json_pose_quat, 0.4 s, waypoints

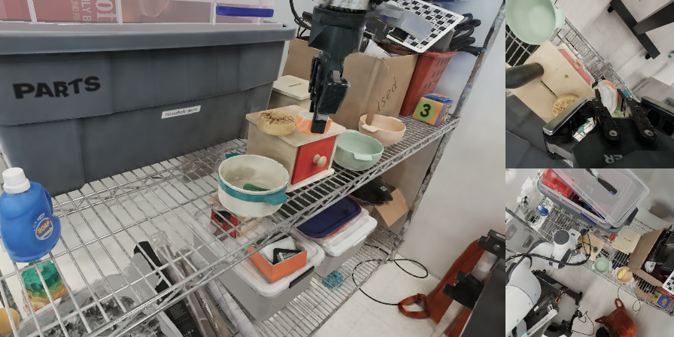R 640 -29 162, 3 -3 -100, -75 66 -4, 31. Camera 357 382 353, 61 -60 -51, -65 -75 10
{"arm": {"position": [0.640, -0.029, 0.162], "rotation": [0.008, -0.413, 0.910, -0.021], "gripper": 0.031}}

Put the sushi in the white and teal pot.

{"arm": {"position": [0.705, 0.043, 0.095], "rotation": [-0.013, -0.529, 0.840, -0.121], "gripper": 0.000}}
